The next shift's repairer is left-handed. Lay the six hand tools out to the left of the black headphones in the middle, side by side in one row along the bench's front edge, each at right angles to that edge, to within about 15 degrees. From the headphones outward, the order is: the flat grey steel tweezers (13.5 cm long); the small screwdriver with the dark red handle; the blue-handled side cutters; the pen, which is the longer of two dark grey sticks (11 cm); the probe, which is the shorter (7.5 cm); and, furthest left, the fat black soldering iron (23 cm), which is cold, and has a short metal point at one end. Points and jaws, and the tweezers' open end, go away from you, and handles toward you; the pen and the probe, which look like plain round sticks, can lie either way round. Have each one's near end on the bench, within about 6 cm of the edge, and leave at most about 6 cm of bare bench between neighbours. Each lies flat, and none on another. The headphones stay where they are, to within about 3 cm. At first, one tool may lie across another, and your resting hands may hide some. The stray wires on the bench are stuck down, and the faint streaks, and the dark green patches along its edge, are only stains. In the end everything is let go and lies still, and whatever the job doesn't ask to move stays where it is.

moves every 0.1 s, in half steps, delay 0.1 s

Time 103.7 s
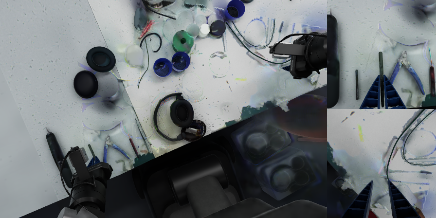C594 R615686287500600500512500599029e652580247 L455702204485591538592498539007e450606124

L489498490e499492496
hold
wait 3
L500506500
L500516500
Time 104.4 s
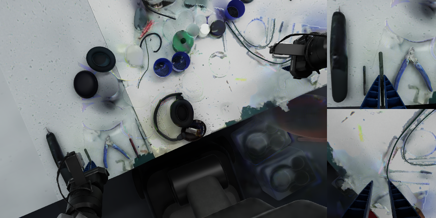C594 R615686287500600500512500599029e652580247 L453702203484591538592500539007e451605122

L502522501e527534490
L501520503e529538489
L501520498
L501522498
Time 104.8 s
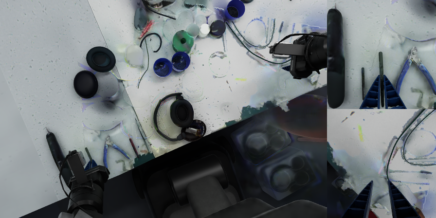C594 R615686287500600500512500599029e652580247 L453706203484591538592500539007e454610121

L502520501
L501516503
L501512503e516518497
L501508503e516518497
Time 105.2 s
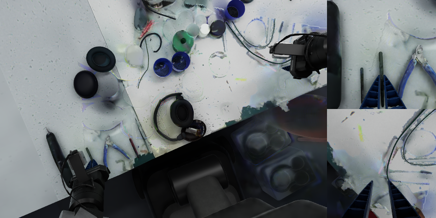C594 R615686287500600500512500599029e652580247 L453710203484591538592500538007e456612121

L502504501500498500517
L501502498500498500517
L503502499500500500512
hold
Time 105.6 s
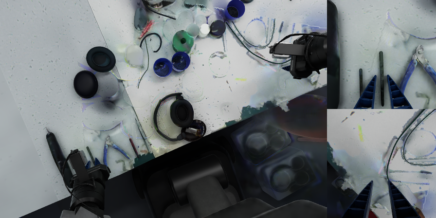C594 R615686287500600500512500599029e652580247 L453710203484591538592500539022e457613120

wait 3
L500482500
L500464500
L498428499500514500537
L498400499500530500537
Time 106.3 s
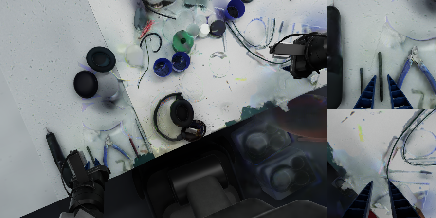C594 R615686287500600500512500599029e652580247 L454703203486591538593499536036e454605120

L496388501499536502523
L497390497499536502505
L499436497499520502500
L497486495497506501500
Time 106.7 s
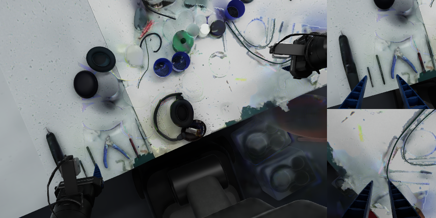C594 R615686287500600500512500599029e652580247 L454683203494591541599500514059e445584122

L501502496
hold
hold
hold
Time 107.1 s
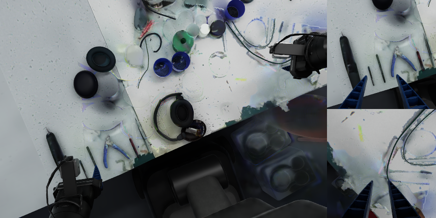C594 R615686287500600500512500599029e652580247 L454683203495591541599500514059e444582123

hold
hold
hold
hold
